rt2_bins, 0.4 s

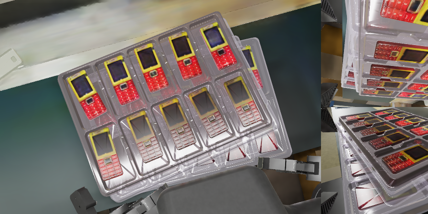R 100 -203 103, 30 70 -65, -25 -60 -76, 108. L 107 63 105, 23 -73 -65, 19 -62 76, 108. Camera 157 47 1007, 17 -5 -98, -28 -96 0

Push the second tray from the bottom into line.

0 131 131 94 129 128 128 0 132 126 95 128 129 128 0
